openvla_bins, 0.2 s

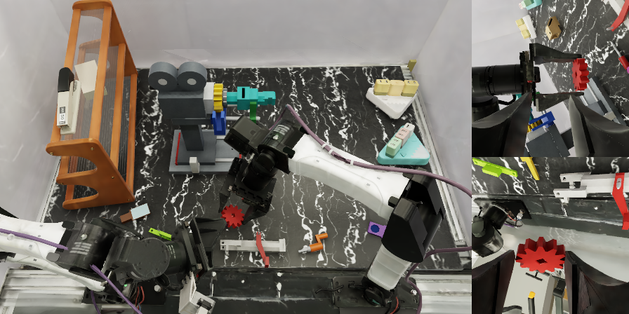R -2 124 802, -34 56 75, 90 43 9, 54. L -38 147 696, 84 -2 54, -41 62 67, 39. Camera 921, -4 -52 -85

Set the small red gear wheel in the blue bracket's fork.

130 128 122 128 121 127 36 128 128 128 128 128 128 112
